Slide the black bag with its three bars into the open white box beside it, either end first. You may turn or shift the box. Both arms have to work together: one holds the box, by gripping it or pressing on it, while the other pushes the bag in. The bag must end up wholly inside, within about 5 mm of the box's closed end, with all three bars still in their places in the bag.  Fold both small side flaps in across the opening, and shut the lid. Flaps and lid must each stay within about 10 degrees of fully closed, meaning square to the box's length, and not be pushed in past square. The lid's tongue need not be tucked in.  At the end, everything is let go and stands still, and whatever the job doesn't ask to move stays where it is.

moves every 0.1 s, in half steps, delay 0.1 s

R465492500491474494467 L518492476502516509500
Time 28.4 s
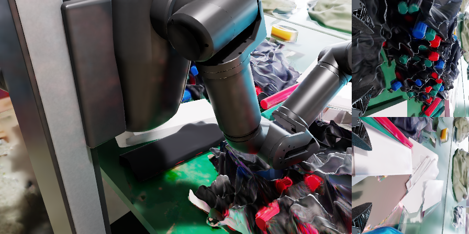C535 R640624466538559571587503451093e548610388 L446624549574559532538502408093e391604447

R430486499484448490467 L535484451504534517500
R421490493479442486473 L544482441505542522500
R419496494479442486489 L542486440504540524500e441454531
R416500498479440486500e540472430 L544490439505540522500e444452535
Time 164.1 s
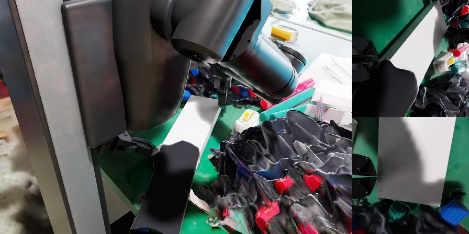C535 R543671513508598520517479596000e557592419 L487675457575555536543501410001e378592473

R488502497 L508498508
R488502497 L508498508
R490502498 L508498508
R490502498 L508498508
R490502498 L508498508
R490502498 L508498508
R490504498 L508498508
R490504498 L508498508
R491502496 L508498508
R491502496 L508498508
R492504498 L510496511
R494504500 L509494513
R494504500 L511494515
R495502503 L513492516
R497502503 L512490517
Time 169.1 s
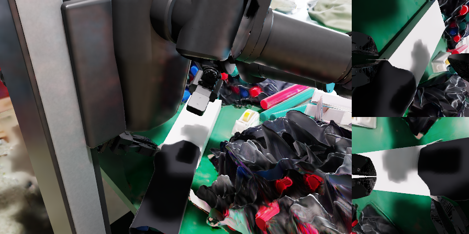C535 R514649467483588545408469525000e585571381 L488674457576555536543500410013e378592473

R466502382499502504500
R466504382
R466508380500500502500
R464512380
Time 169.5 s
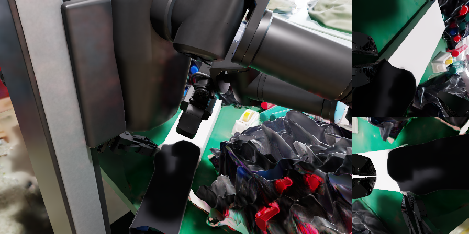C535 R506649444481587547409467524000e582572360 L488674457576555536543500410013e378592473

R467514378499502504500
R465520378
R466526374495502503500
R469530385497500505500
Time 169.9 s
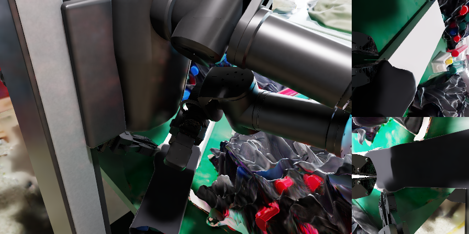C535 R499651422480585549409466523000e575566340 L488674457576555536543500410013e378592473

R473534394
R482540409
R482538417495502503500
R492526449
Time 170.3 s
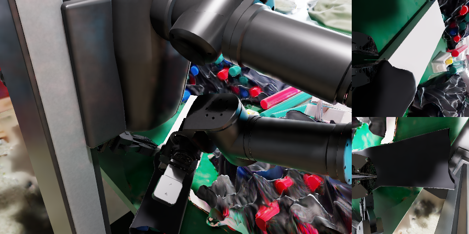C535 R493656406477584549410462522000e569560328 L488674457576555536543500410013e378592473

R501516471
R505506495
R505506495
R505506495
R505504495
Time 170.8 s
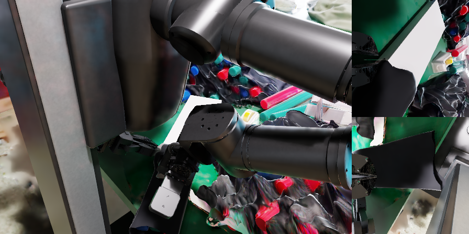C535 R493658403477585548410463523000e568558326 L488674457576555536543500410013e378592473

R503502497
hold
hold
hold
R492502459511504490500 L498500500500500500487
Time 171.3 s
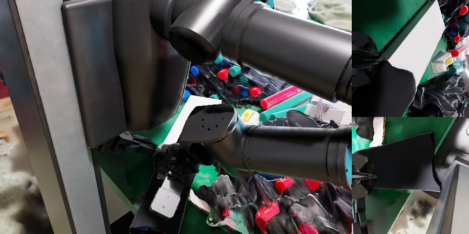C535 R493658402477585548410463523000e567558326 L488674457576555536543500410013e378592473

R482504417519508482500 L498500500500500500487
R458518372512506486500 L498500500500500500492
R456522378516506487500
R459536391518506484500
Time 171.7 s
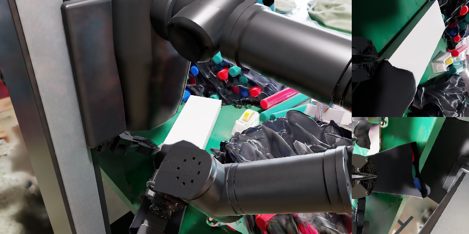C535 R492660386494578563407473525000e563565325 L487674457576555536543500410001e378592473

R458550397518504484500
R465552434512500486500
R476552463501498486500
R494536499505500489500
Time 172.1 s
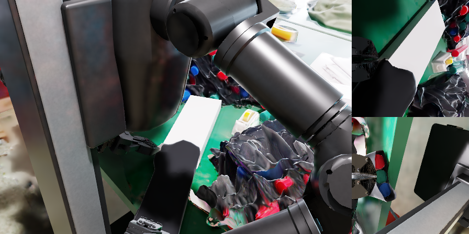C535 R487670371505572569405482525000e556583328 L487674457576555536543500410001e378592473

R500528515508502494500
R508518527505502495500
R506510534
R508504535
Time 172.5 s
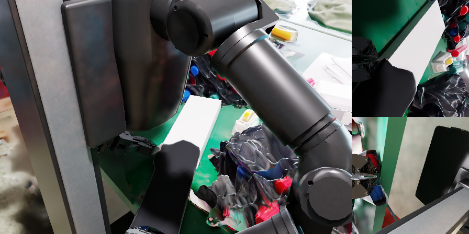C535 R487674375507570571405484525000e553588330 L487674457576555536543500410001e378592473

R510502535
R508500527
R508500518
R506500510
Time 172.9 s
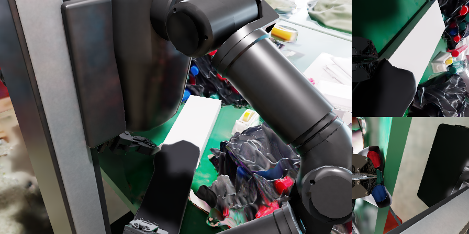C535 R488674380507570571405484526000e554588331 L487674457576555536543500410001e378592473

R505500505
R503500505
R501502504
R501502504
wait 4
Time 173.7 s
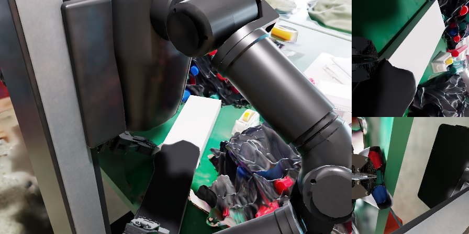C535 R489674380508570571405484526000e555588331 L487674457576555536543500410001e378592473

R501498504
R502498509
R503494513
R504490516
R503492513
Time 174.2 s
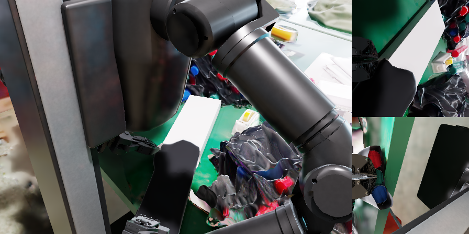C535 R489674381508571570404485525000e555587331 L487674458576555536543500410001e378592473

R502490515 L502500499
R503488519
R505486522 L504500499
R505486522 L502500499
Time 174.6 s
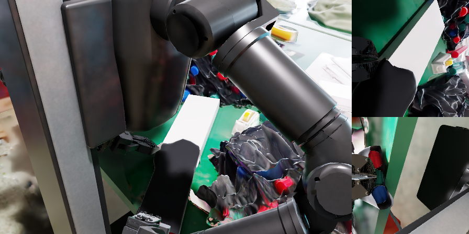C535 R489673382508571570404486525000e556586331 L487674458575554537543501410001e378592473

R504486524 L502500499
R504488524
R504488524
R504488524 L501500496
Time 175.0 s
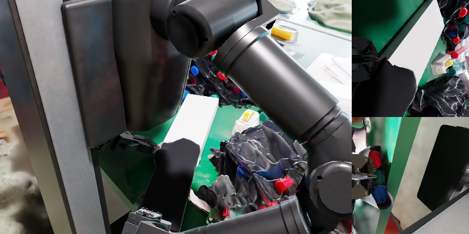C535 R490673383507572569404486525000e557586331 L487674459575554537544501410001e378592473

R506488524505502503500 L501500496
R506486526506502501500 L501500496
R509486529506502501500 L501500496
R507486529506504501500
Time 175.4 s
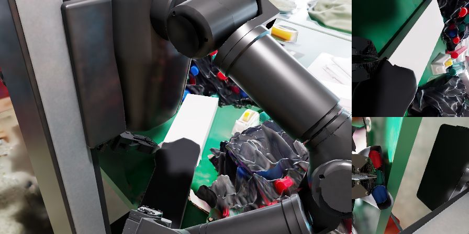C535 R489672384506572569404485524000e557585331 L488674459575554537543501410001e378592473

R509488531506504500500
R510488533508504500500
R509486537508504502500
R511486540508504502500
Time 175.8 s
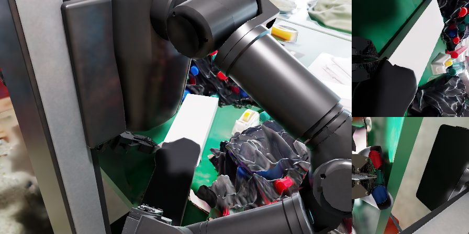C535 R489672384506573568404485524000e558585332 L488674459576554537543501410001e378592473

R513484540510504500500e509506515
R513486538510504500500e507508514 L499500496
R511486538510504500500 L499500496
R511486538510504500500 L499500496
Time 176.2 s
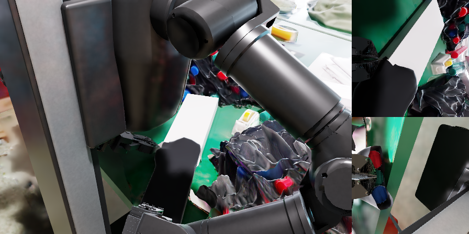C535 R489672384506573568404485524000e559585333 L488674459576554537543501410001e378592473

R511486538510504500500 L499500496
R511486538510506500500 L499500496
R511486538510506500500 L499500496
R511484538510504500500 L499500496
R511484538510504500500 L499500496
R512484536510504500500 L499500496
R512486536510504500500 L499500496
R512486536510504500500 L499500496
R512486536510504500500 L499500496
R512486536510504500500 L499500496
R510486535510504500500 L499500496
R510488535510504500500 L499500496
R510488535510504500500 L499500496
R510488535510504500500 L499500496
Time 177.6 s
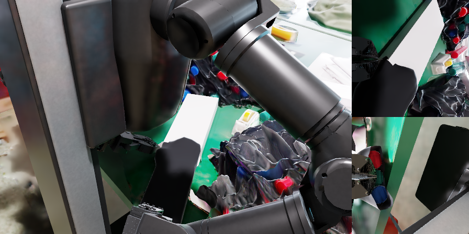C535 R489673384506573568404486524000e559585333 L488674459576554537543501410001e378592473

R510488535510506502500 L499500496
R510490535510506502500 L499500496
R510488535510504500500 L499500496
R510488535510504500500 L499500496
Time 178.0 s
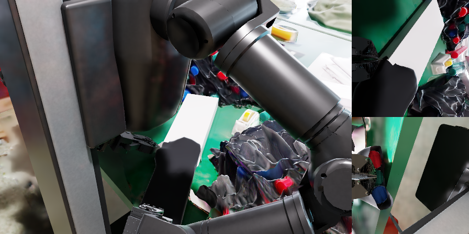C535 R490673384506573568404485524000e558586333 L488674459576554537543501410001e378592473

R510488535510504500500 L499500496
R510486535510504500500 L499500496
R510486535510504500500 L499500496
R510486535510504500500 L499500496
R510486535510504500500 L499500496
R508486535510504500500 L499500496
R508486535510504502500 L499500496
R508486535508504502500 L499500496
R510486533508504500500 L499500496
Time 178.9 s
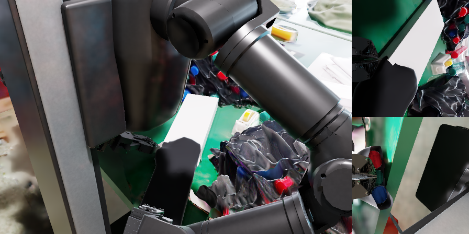C535 R490673385506573568404485524000e558586333 L488674459576554537543501410001e378592473

R510484533510504500500 L499500496
R510486533510504500500 L499500496
R510486533510504500500 L499500496
R508486533510504500500 L499500496
R510486535510504500500 L499500496
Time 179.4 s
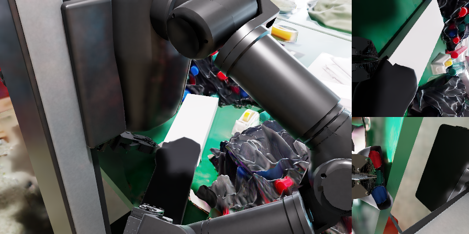C535 R490673385506573568404486524000e559586333 L488674459576554537543501410001e378592473

R509484537510506502500 L499500496
R511484540508506502500 L499500496
R512482542508504502500 L499500496
R512482544510504500500 L499500496
R513480547512504501500 L499500496
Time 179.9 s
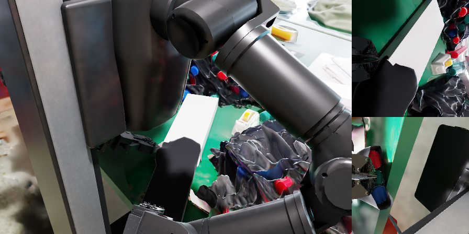C535 R490673385506574567404486524000e559585333 L488674459576554537543501410001e378592473

R513480549512504501500 L499500496
R514480551512506501500 L499500496
R516478553512506501500 L499500496
R515478555512506501500 L499500496
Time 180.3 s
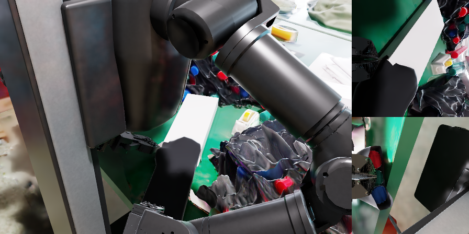C535 R490673385506574567404486524000e559585333 L488674459576554537543501410001e378592473

R516478553514506501500 L499500496
R516478553515506500500 L499500496
R516478553515506500500 L499500496
R514480553514506501500 L499500496
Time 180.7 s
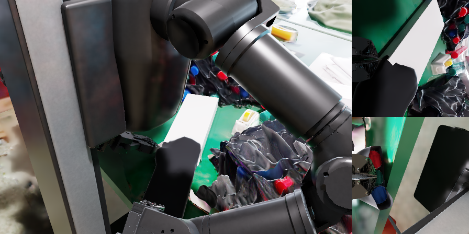C535 R490673385506575566404486524000e559585333 L488674459576554537543501410001e378592473

R514480553514504501500 L499500496
R514480551514504501500 L499500496
R514478551514506501500 L499500496
R514478551514506501500 L499500496
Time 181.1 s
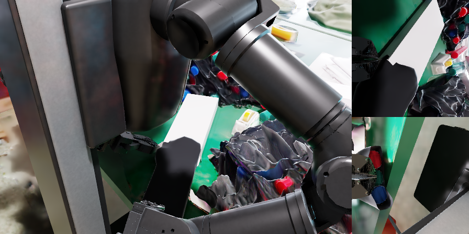C535 R490673385505574567404486524000e559585333 L488674459576554537543501410001e378592473

R514478551514506501500 L499500496
R514478551514506501500 L499500496
R514478551514506501500 L499500496
R515478549514506501500 L499500496
R515478549514506501500 L499500496
R515480549514506501500 L499500496
R515480549515506500500 L499500496
R515480549513506499500 L499500496
R513480549512506501500 L499500496
R513480549514506501500 L499500496
R513480549514506501500 L499500496
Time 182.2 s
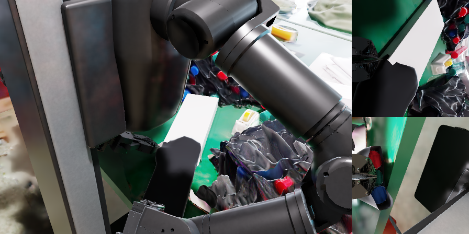C535 R490673386506574567404486524000e559585333 L488674459576554537543501410001e378592473

R513480549512506501500 L499500496
R513480549512504501500 L499500496
R513480549514504501500 L499500496
R513480547514506501500 L499500496
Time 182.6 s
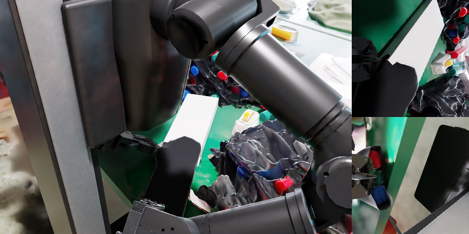C535 R490673386506574567404486524000e559585333 L488674459576554537543501410001e378592474

R513480547514506501500 L499500496
R513480547512506501500 L499500496
R513480547512506501500 L499500496
R513480547512506501500 L499500496
R513482547512504501500 L499500496
R513482547512504501500 L499500496
R513482547513506499500 L499500496
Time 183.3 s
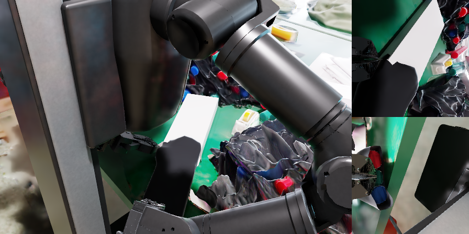C535 R490673386505574567404486524000e560585333 L488674459576554537543501410001e378592474

R513480547513506499500 L499500496
R500500500500500500500 L499500496
L499500496
R499500496 L499500496
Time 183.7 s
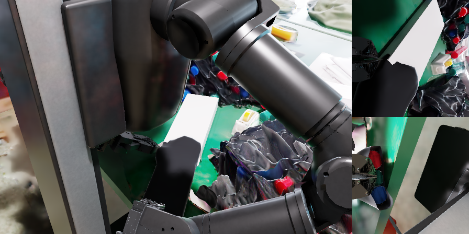C535 R490673386506575566404486524000e559585333 L488674459576554537543501410001e378592474

L499500496
L499500496
L499500496
L499500496
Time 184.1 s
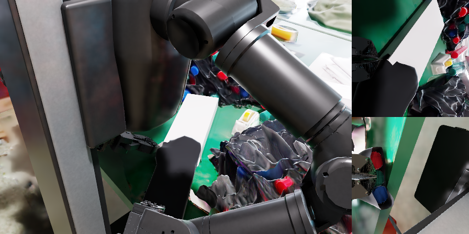C535 R490673385506574567404486524000e559586333 L488674459576554537543501410001e378592474

R498496508508504502500 L499500496
R499494512516508502500
R500492516512504501500
R503492521
R503488528
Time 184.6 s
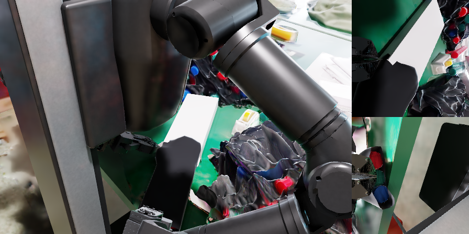C535 R490673386507571570405484526000e557587333 L488674459576554537543501410001e378592474

R507486531
R509486531
R510486533506502501500
R511484538506504501500
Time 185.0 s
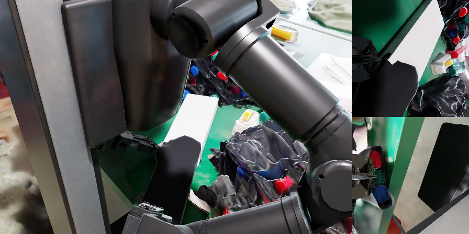C535 R490673386506572569404485525000e558586333 L488674459576554537543501410001e378592474

R513484540508504502500
R514482543508504500500
R515482547510502500500
R515482549510504500500
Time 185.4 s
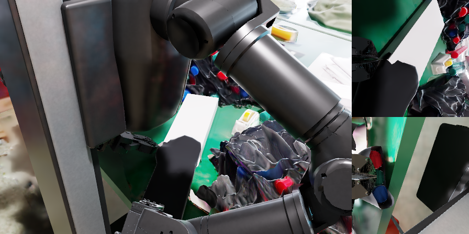C535 R490672387506573568404485525000e559585333 L488674459576554537543501410001e378592474

R516482551510504500500
R517480556512504501500
R518480558513504499500
R520480561513506499500
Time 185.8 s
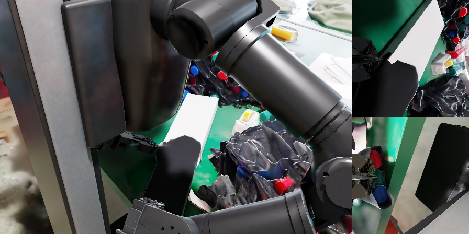C535 R489672387505574567404485524000e559585333 L488674459575554537543501410001e378592474

R521480565514506501500 L499500496
R521480563515506500500 L499500496
R521480563515506500500 L499500496
R520480561515506500500 L501500496
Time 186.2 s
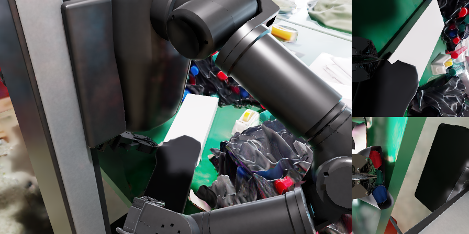C535 R490673387505575566404485525000e560585333 L488674459575554537543501410001e378592474

R520480561515506500500 L499500496
R520480561516506500500 L499500496
R520480559516506500500 L499500496
R520480559515506500500 L500500494
R520478559515506500500 L501500494
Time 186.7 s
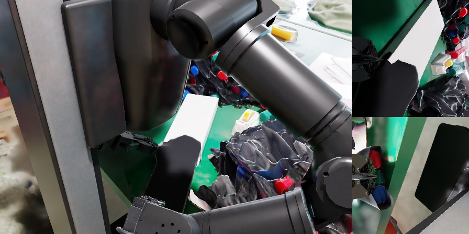C535 R490673388505575566404485525000e560585334 L488674459575554537543501410001e378592474

R518478558515506500500 L500500494
R520480559515504500500 L500500494
R521480557515504500500 L500500494
R521478557516506500500 L500500494
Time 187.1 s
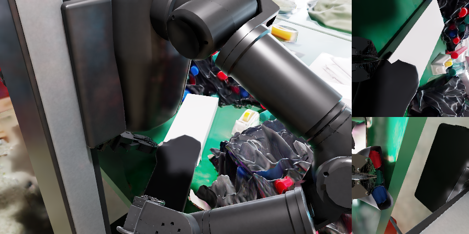C535 R490673388505575566404485524000e560585334 L488674459575554537543501410001e378592474

R519478556515506500500 L500500494
R519478556515506500500 L500500494
R519478556515506500500 L500500494
R519478556515506500500 L500500494
R519480556515506500500 L500500494
R519480556515506500500 L500500494
R519480554515506500500 L500500494
R519480554515506500500 L500500494
R519480554515506500500 L500500494
R517480554515506500500 L500500494
R517480554515506500500 L500500494
R517480554515506500500 L500500494
R517480554515506500500 L500500494
R517480554515504500500 L500500494
R517480554515504500500 L500500494
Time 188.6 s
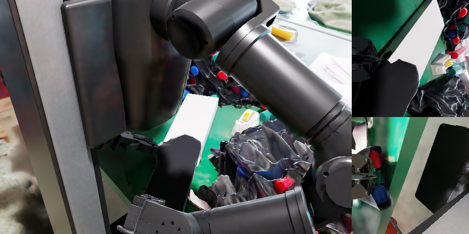C535 R490673388506575566404485525000e560585334 L488674459575554537543501410001e378592474

R517480554515504500500 L500500494
R517480554515506500500 L500500494
R500500500500500500500 L500500494
L500500494
R499498496 L500500494
R499498498 L500500494
L500500494
R501498504 L499500496
R501498504 L499500496
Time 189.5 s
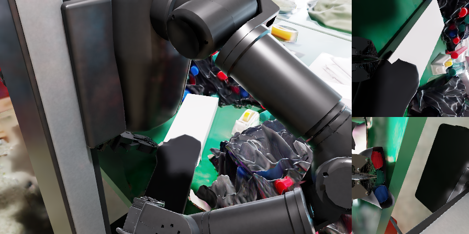C535 R490673387506574567404485525000e559586334 L488674459575554537543501410001e378592474

R502498507508502500500 L501500496
R506498510516504500500 L501500496
R509498513510504500500 L499500496
R509496515 L499500496
R509496515 L501500496
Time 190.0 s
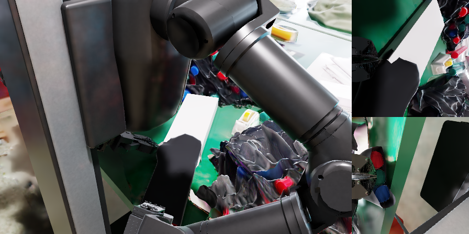C535 R490672388506571570405483526000e558587334 L488674459576554537543501410001e378592474

R512494519
R513492524 L499500496
R513492524 L499500496
R514492526
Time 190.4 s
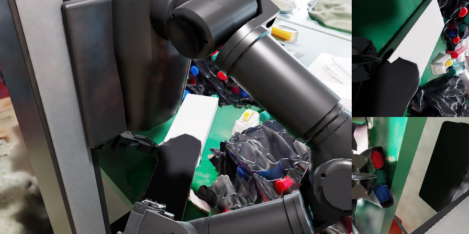C535 R491672389506571570405483526000e559586334 L488674459576554537543500410001e378592474

R513492524
R514490526
R514490526506502500500
R511492523506502500500
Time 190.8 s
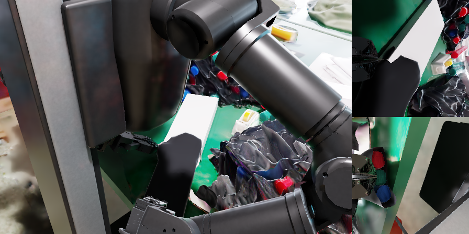C535 R491672390506572569405483525000e560585334 L488674459576554537543500410001e378592474

R511494521506502500500
R511494521
R511494521
R511494521
